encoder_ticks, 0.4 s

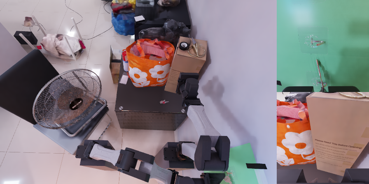R joints 0 71 41 5 0 0, 378 -250 312, 90 0 -43, 0 -100 0, 22. L joints -107 142 87 64 -17 93, -101 -387 321, 0 -99 16, 1 -16 -99, 0. Camera -119 4 1101, 49 0 -87, 2 -100 1
2051,2861,2512,2104,2050,2048,22,827,3660,3043,2771,1856,3110,0

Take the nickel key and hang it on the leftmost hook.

2051,2861,2512,2104,2050,2048,22,829,3669,3050,2771,1857,3107,0
